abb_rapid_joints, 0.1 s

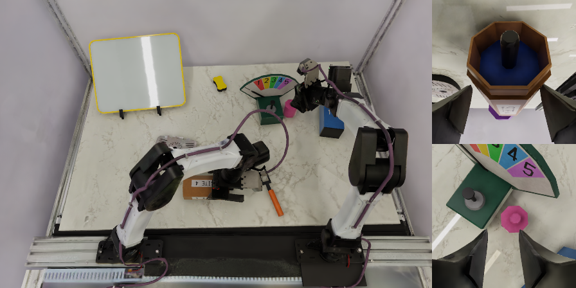R joints -4 107 77 -12 -32 -28, 487 -248 127, 65 51 -56, 63 -78 2, 38. L joints -60 120 91 -72 -9 31, 200 49 58, 2 24 -97, -100 3 -1, 86. Camera -165 11 963, 50 3 -87, 0 -100 -3
T_ROB_R: MoveAbsJ [-3.6,107.1,76.6,-12.3,-31.8,-27.7], vmax, fine, tool0;
T_ROB_R: g_MoveTo 38.0;
T_ROB_L: MoveAbsJ [-59.6,119.9,91.2,-72.1,-8.6,31.3], vmax, fine, tool0;
T_ROB_L: g_MoveTo 86.0;

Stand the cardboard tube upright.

T_ROB_R: g_MoveTo 38.4;
T_ROB_L: MoveAbsJ [-59.5,121.0,87.6,-67.1,-8.1,31.9], vmax, fine, tool0;
T_ROB_L: g_MoveTo 86.6;
